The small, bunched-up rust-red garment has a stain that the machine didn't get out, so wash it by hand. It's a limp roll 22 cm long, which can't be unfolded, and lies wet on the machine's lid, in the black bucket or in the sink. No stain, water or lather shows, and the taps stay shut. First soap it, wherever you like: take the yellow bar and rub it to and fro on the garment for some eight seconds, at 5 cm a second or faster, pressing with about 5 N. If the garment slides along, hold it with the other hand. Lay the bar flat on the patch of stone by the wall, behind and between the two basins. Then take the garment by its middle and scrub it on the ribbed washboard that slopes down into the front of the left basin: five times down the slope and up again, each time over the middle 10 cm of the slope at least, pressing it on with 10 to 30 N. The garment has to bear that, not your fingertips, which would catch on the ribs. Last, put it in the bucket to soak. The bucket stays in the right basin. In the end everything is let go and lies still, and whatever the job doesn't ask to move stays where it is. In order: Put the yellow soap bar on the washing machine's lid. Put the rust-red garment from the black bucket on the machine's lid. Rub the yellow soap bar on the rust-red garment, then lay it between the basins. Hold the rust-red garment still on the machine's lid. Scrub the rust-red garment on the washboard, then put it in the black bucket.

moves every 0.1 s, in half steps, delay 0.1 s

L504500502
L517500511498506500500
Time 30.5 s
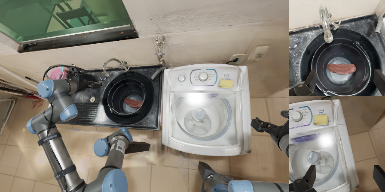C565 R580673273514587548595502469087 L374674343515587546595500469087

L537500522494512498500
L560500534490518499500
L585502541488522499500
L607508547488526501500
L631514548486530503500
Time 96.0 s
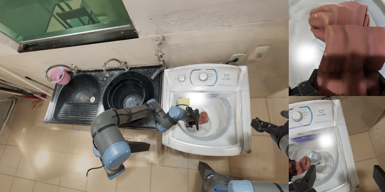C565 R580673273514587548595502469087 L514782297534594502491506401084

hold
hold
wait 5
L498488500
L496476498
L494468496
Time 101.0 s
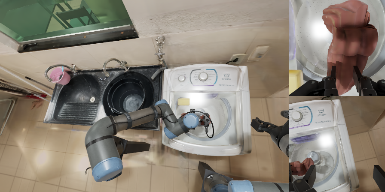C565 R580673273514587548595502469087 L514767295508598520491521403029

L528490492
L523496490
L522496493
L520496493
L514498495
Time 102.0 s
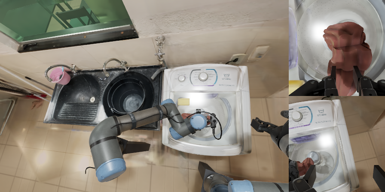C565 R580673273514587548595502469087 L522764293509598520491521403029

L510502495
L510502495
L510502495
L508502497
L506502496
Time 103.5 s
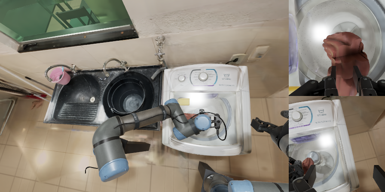C565 R580673273514587548595502469087 L527763292509598520491521403029

L504502496
L502504498
L500504496
hold
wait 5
L504510500
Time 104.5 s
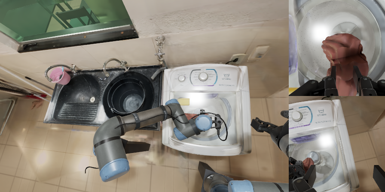C565 R580673273514587548595502469087 L528763291508598520491521403029

L508522497
L512530495
L512528495
L504526498
L494522500
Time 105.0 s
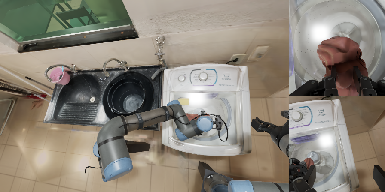C565 R580673273514587548595502469087 L529768290508598520491521403029

L486522503
L482526503
L480528503
L478534503
L480530503
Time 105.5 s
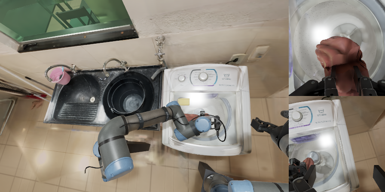C565 R580673273514587548595502469087 L528771291510597521491522403029

L484528501
L492502499
L496476496
L494466494
L496466494
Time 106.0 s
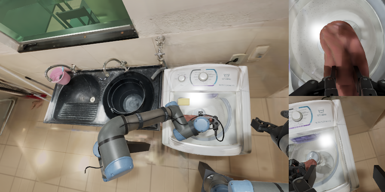C565 R580673273514587548595502469087 L526773291508598520491521403029

L495466492
L495464492
L496462494
L496462494
L498476496
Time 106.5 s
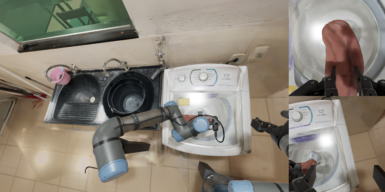C565 R580673273514587548595502469087 L524766289508598520491521403029

L502486498
L502496500
L502496500
hold
hold
L493496511500500498540
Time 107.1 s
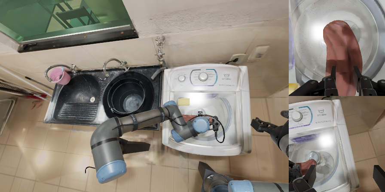C565 R580673273514587548595502469087 L524764289508598520491521403029

L485496519500500496540
L480496527500500494540
L482498527500500494540
L482498529500502494534
L482496529500502494522
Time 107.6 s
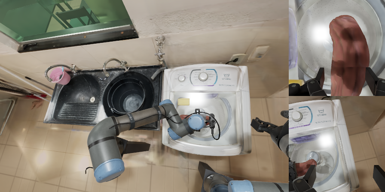C565 R580673273514587548595502469087 L521763293512597520491521403072

L480496527500502494509
L480496527
L480498527500500494500
L482498527500500494500
L482498527499500492500
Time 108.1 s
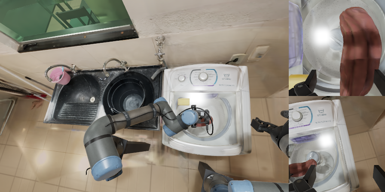C565 R580673273514587548595502469087 L516763299516597519491521403088

L482496527
L480496527500502494500
L480496527
L480498527500502494500
L482498527500500494500
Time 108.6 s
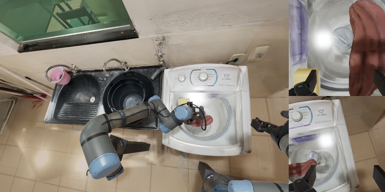C565 R580673273514587548595502469087 L512763305520596519491521403088

L482498527500500494500
L482496527500500494500
L480496527500502494500
L480496527500502494500
L480498527500502494500
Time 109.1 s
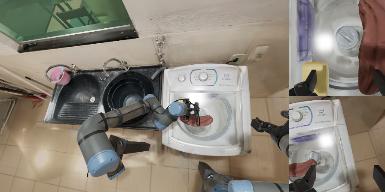C565 R580673273514587548595502469087 L508762311525595518491521403088

L480498527
L480498527500500494500
L482496527
L489498519
L489498517500500496500
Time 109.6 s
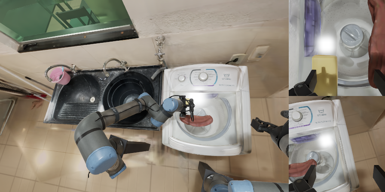C565 R580673273514587548595502469087 L503762316528594518492521403088

L489498515
L485498519500502494500
L487496517
L487498517
L489498517500500498500
